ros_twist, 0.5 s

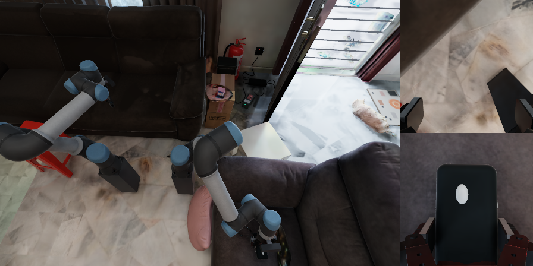R -448 -715 511, -33 -3 -94, -10 100 0, 54. L 328 242 740, -3 0 -100, -68 -73 2, 85. Camera -481 -388 1698, 53 2 -85, 4 -100 0

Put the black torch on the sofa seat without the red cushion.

right_twist: {linear: {x: 0.000, y: 0.000, z: -0.010}, angular: {x: 0.00, y: 0.00, z: 0.00}}
right_gripper: {position: 0.014}
left_twist: {linear: {x: 0.000, y: 0.000, z: 0.000}, angular: {x: 0.00, y: 0.00, z: 0.00}}
left_gripper: {position: 0.085}
